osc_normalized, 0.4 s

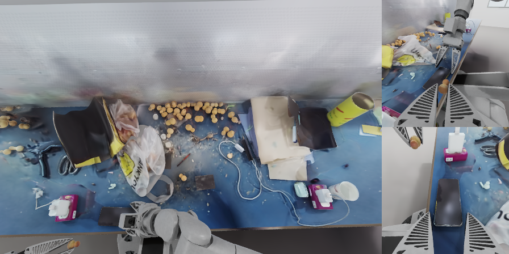R 151 70 22, 5 61 -79, 100 -7 1, 81. L 78 236 121, 33 -75 -57, -91 -40 0, 21. Base. Camera 174 -167 786, 43 -2 -90, -4 -100 0

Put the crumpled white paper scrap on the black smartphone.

[-0.021, 0.001, -0.001, 0.001, 0.003, 0.003, -0.38, 0.000, 0.000, 0.000, 0.000, 0.000, 0.000, 0.67, 0.000, 0.000, 0.000]
